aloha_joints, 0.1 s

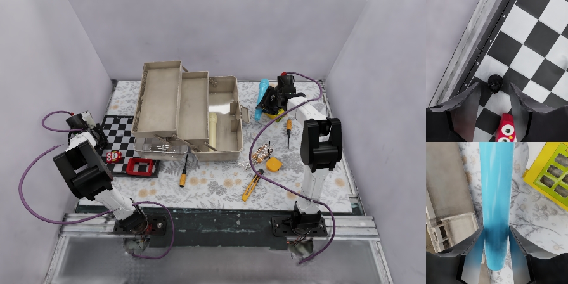R joints 6 116 87 -20 -14 33, 503 -193 97, 62 30 -73, -18 -85 -50, 31. L joints 35 97 58 -13 3 5, 334 528 52, 54 30 -78, 49 -87 0, 39. Camera -190 -3 947, 52 3 -86, 1 -100 -2
[0.604, 1.692, 1.004, -0.222, 0.055, 0.087, 0.43, 0.100, 2.017, 1.526, -0.357, -0.245, 0.568, 0.34]

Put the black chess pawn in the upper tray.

[0.604, 1.692, 1.004, -0.222, 0.055, 0.087, 0.42, 0.180, 1.904, 1.556, -0.525, -0.155, 0.525, 0.00]
